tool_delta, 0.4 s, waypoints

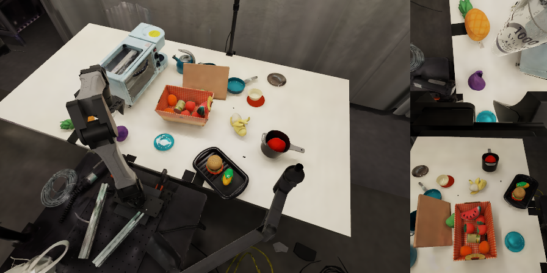R -391 772 586, -23 97 6, 36 3 93, 74. Camera 918, 0 84 54, 100 0 0

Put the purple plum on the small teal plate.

R500489524504495471500
